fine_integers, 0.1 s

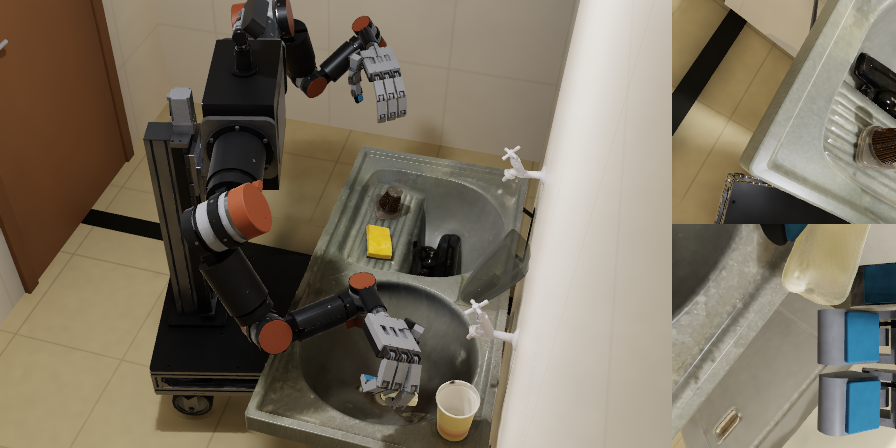R 448 -724 125, -32 -36 -88, 21 88 -43, 12, tips -99 -64 137, -101 -113 136, -55 -96 105, -31 -112 102. L 410 360 163, 1 -1 -100, 72 -69 1, 99, tips -103 48 144, -132 166 143, -102 181 142, -71 192 139. Base. Head 0 43. Camera 341 -1853 1720, -1 73 -69, 100 2 0
44784,-72414,12527,-4059,-27771,5966,1241,-9864,-6427,13695,-10059,-11339,13636,-5495,-9644,10527,-3053,-11231,10175,41019,36002,16347,28819,12235,78,9920,-10310,4762,14399,-13171,16645,14300,-10203,18094,14186,-7090,19242,13945,0,0,0,3,7498

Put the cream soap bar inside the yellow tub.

46400,-73079,15878,-752,-26813,8059,1000,-9944,-6352,13735,-10091,-11387,13656,-5528,-9704,10604,-3072,-11269,10225,41036,35982,16343,28823,12239,75,9894,-10315,4723,14414,-13228,16732,14286,-10206,18100,14185,-7090,19244,13945,-2,1,-1,2,7469
